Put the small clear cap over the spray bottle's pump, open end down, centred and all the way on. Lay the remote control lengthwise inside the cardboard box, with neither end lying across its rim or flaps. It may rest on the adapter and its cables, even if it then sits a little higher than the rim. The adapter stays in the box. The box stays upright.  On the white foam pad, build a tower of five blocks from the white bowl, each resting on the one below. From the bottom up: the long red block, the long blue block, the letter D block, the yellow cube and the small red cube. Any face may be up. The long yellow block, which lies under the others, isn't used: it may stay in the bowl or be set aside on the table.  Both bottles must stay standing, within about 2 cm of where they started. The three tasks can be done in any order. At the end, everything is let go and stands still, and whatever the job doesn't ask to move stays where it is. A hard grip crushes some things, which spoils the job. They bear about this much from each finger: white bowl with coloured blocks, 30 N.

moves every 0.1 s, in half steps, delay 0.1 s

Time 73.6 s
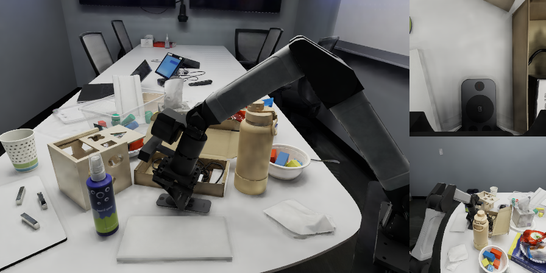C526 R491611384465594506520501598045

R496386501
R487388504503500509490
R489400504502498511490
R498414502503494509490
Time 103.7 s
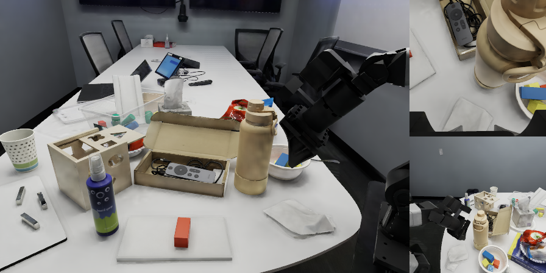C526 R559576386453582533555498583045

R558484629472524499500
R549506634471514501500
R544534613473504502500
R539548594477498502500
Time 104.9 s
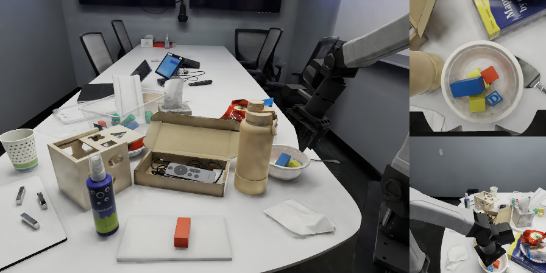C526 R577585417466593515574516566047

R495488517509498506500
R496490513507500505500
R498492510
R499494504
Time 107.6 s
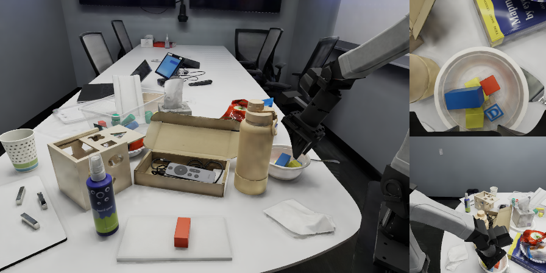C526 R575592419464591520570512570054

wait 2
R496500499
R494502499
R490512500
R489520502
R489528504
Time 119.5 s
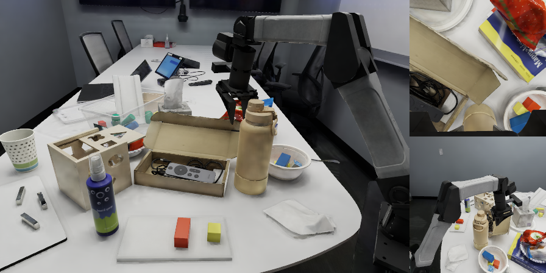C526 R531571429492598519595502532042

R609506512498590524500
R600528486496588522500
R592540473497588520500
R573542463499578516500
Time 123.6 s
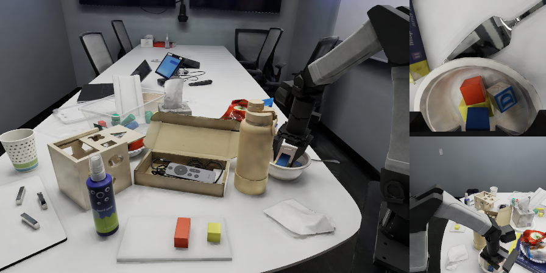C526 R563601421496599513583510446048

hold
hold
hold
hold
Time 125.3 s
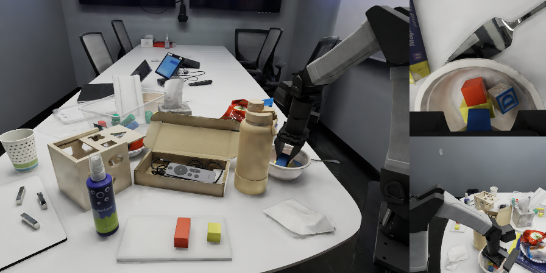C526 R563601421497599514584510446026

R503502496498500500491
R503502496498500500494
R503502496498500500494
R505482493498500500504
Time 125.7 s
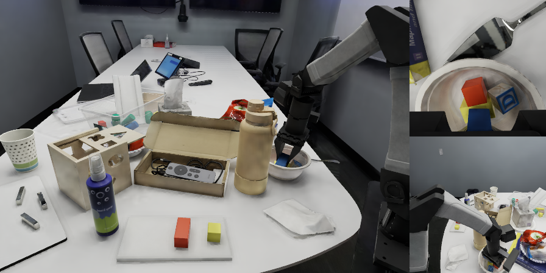C526 R563601422497599514584510446026

R508462487
R509430485
R508396487
R484366524514500502500
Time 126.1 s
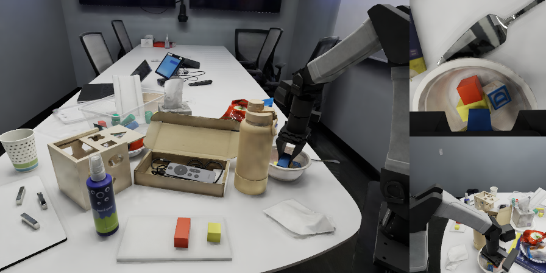C526 R564598420499599511584507446026

R463354553522498504500
R434358568526496504500
R418370567526494504500
R399394546518490503500
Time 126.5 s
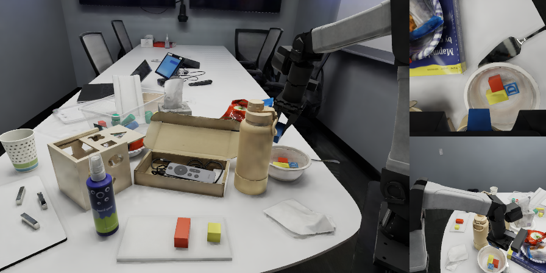C526 R555575430494597525585518450026

R390414526512488500500
R378434490502482498500
R370446462498478498500
R377472425490474496500
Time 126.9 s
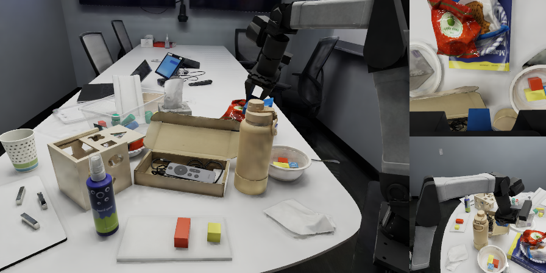C526 R534559437487593535589527462026

R385494400483472493500
R403522376475474490500
R413534368471474489500
R427548356468476487500
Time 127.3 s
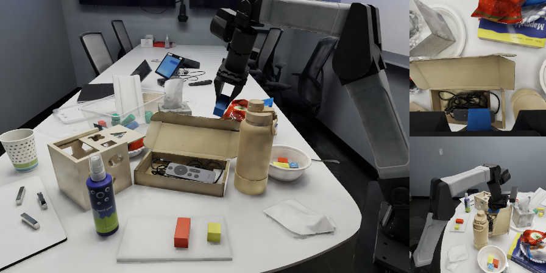C526 R512558422483594528595524477026

R431550355467478488500
R439556352467482488500
R446560351467484488500
R456568351470488487500
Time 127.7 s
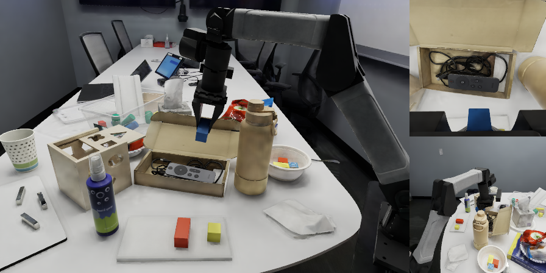C526 R500567399487598512598514489026

R464580350470490485500
R474594354472496483500
R471598359476500486500
R476594378479504490500
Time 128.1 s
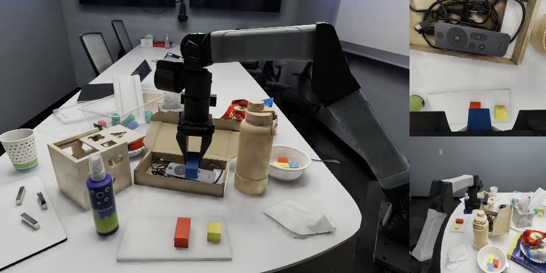C526 R496579375497600498600503497026

R477588397485506495500
R483570432488508500500
R485554459493510503500
R483532483495508505500
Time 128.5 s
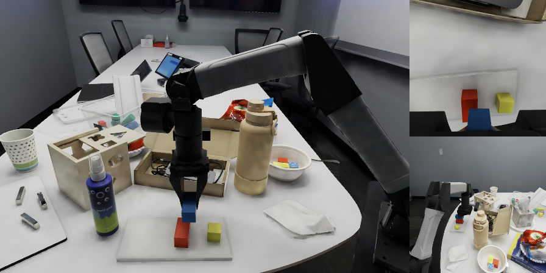C526 R495592359505600492600495497026

R483516493497508508500
R485506495497504506500
R491504494495504503500
R495502495
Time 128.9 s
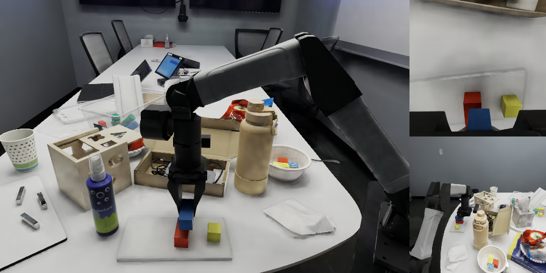C526 R494595358503600491600497495026

R495502495
R497502495
hold
hold
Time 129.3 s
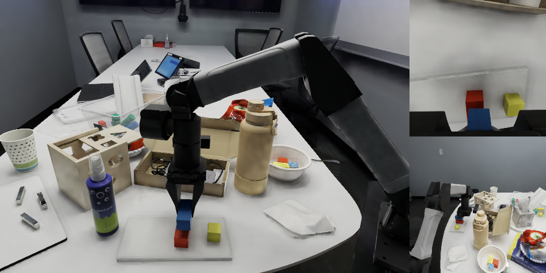C526 R493595357501599490600498494026

hold
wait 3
R496504499498500500500
R492510497496500501500
R490514496492500501500
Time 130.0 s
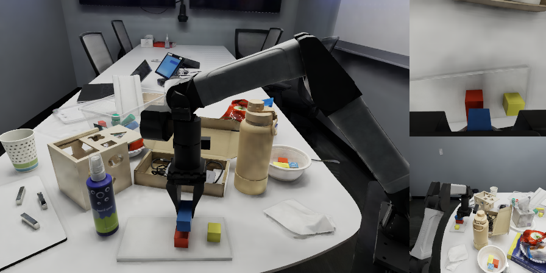C526 R493596357502599489600498494026

R487514496492500501500
R488510496493498503500
R486504498495498503500
R486496502497498506500
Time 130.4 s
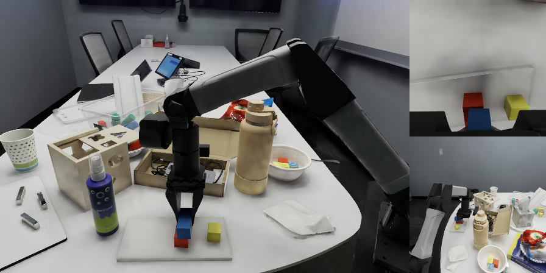C526 R493599356504599485600495494026

R488494502
R489496502
R489496504
R489496504
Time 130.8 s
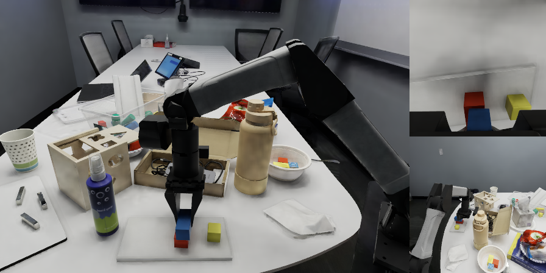C526 R493600355503599484600496494026

R491496505
R491496505
R491496505
R493496505
R493496503
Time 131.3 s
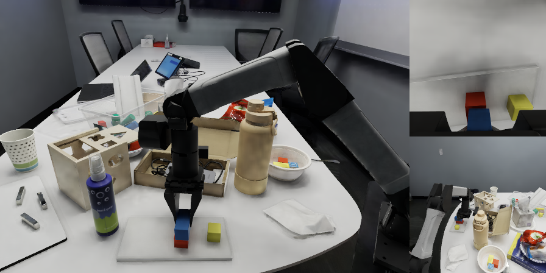C526 R492600355503599484600496494026

R495496503
R497496504
hold
hold
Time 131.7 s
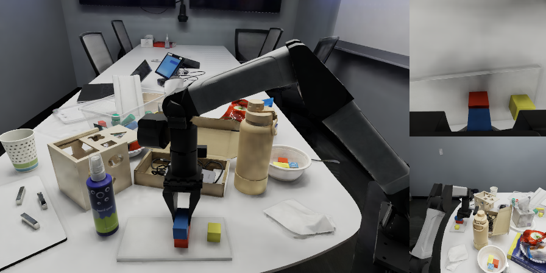C526 R491599355502599484600498494026

hold
hold
hold
R500500498500500500521
R502500498500500500521
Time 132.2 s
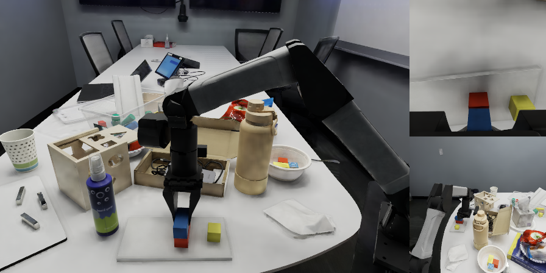C526 R491599356501599484600498494028

R502500498500500500515
hold
hold
hold
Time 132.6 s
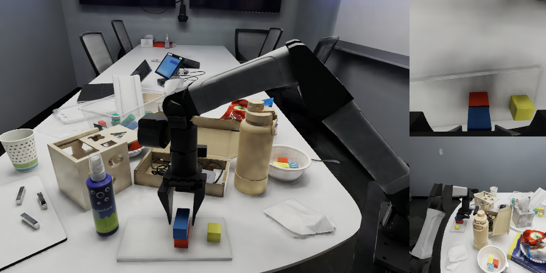C526 R491599356501599484600498494047

hold
R506480501
R510456502
R519424505504494503500
R526394512505488507500
R548358530512474516500
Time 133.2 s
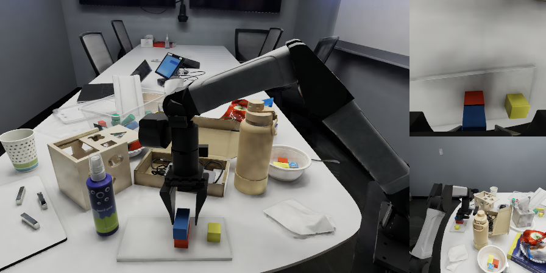C526 R494597355504599483600495496047

R567336546516462523500
R593340560520454526500
R615360564523450520500
R633392567524448514500
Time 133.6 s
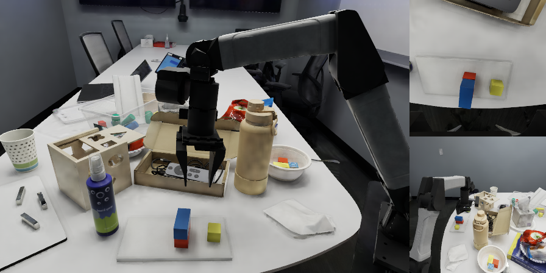C526 R502574361492599488599509511047

R639412568522448512500
R647432569522448512494
R650442572524446514494
R652460572526444516495
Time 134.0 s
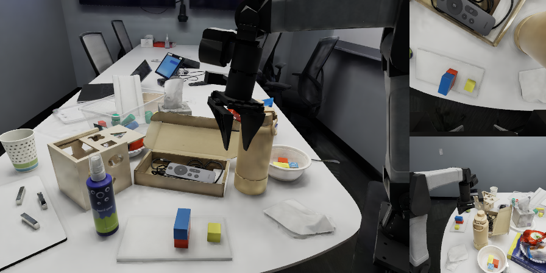C526 R522560372484599494593517533040

R650476574525444518500
R641502578527442521500
R630522582529438523500
R613542590530434525500
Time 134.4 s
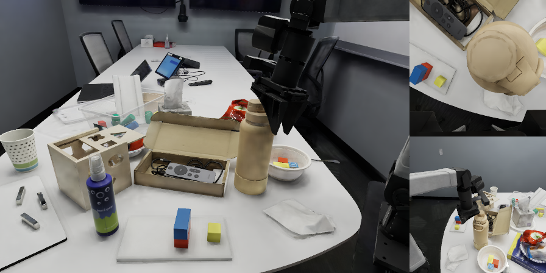C526 R548558384477597500583520553036

R597554599532430528500
R578562614536428528500
R564568624538426529500
R549570634540424527500
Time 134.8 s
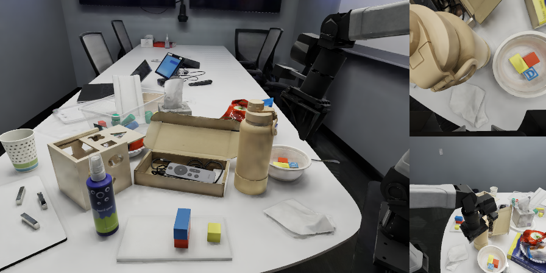C526 R567568398466594502565522572036

R540578638540424525500
R528576626537430520500
R520570613536438518500
R505554582528450513500
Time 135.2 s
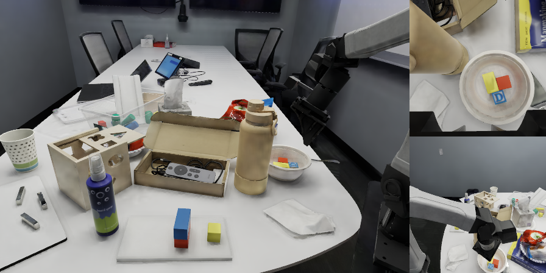C526 R576581417455589503539517590036

R496540558525462510500
R492516537519476507500
R494502525513486504500
R498500514508494503500
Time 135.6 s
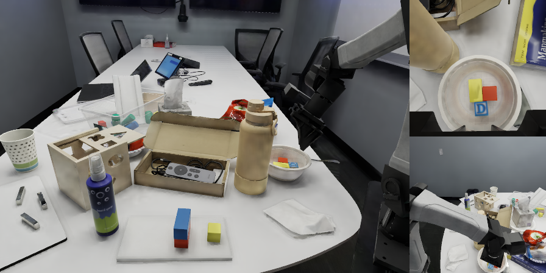C526 R577588424450587503522510597036

R499502506
R499502504
hold
hold
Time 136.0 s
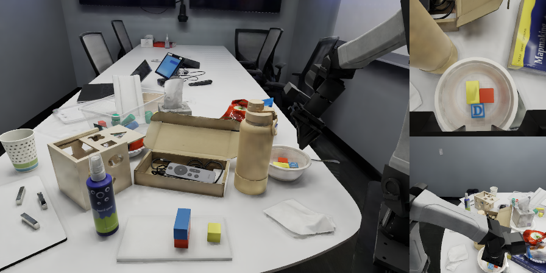C526 R576588426449586504520508598036

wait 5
R498520502500496488500
R495540503500494478500
R498558502499492467500
R498564498502492462500
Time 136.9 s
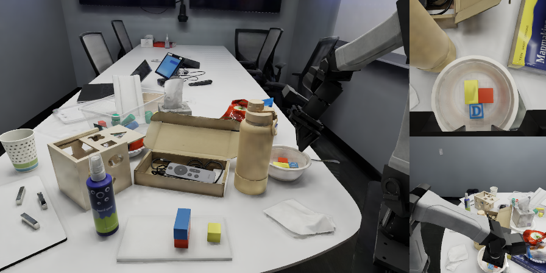C526 R576591426453588502519507598036

R503556496504494462500
R508544499506498464500
R509524506506502475500
R509510510507504483500
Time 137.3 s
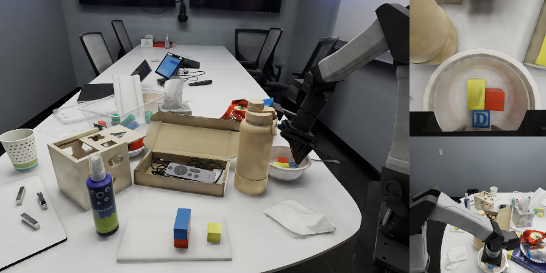C526 R575600424467594499513506599036

R509502510506504491500
R505500507503504492500
R504500503503502494500
R502500500501502494500
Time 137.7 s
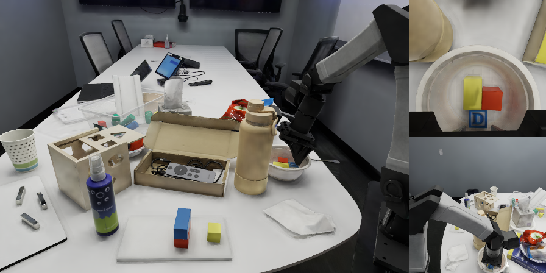C526 R576601425470595501514503599036

hold
hold
hold
hold
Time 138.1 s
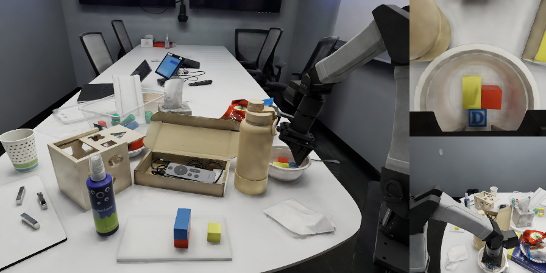C526 R576601425472596501515503599036

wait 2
R496508501
R491516503
R488524502
R488528502
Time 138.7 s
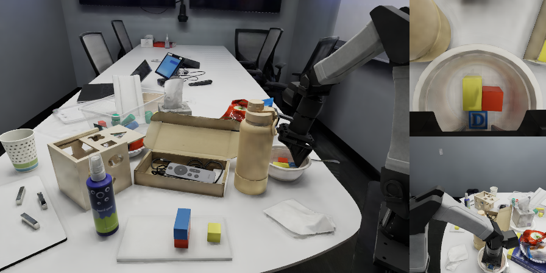C526 R576602425473596501514503599036

R490528500
R492526499
R494518501
R495508503
